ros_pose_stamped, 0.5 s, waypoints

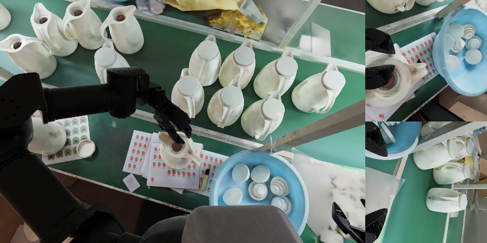R 260 -448 235, 75 31 -59, 36 -93 -4, 92. L 323 124 203, -29 -50 -81, -86 51 -1, 20. Camera 175 95 1035, 24 7 -97, 26 -97 0
right_pose: {position: {x: 0.2601, y: -0.4479, z: 0.2353}, orientation: {x: -0.878, y: -0.154, z: -0.442, w: 0.098}}
right_gripper: {position: 0.0924}
left_pose: {position: {x: 0.3227, y: 0.1244, z: 0.2027}, orientation: {x: 0.472, y: -0.827, z: 0.155, w: 0.264}}
left_gripper: {position: 0.0195}

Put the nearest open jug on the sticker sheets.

left_pose: {position: {x: 0.3225, y: 0.1245, z: 0.1935}, orientation: {x: 0.467, y: -0.829, z: 0.152, w: 0.267}}
left_gripper: {position: 0.0455}
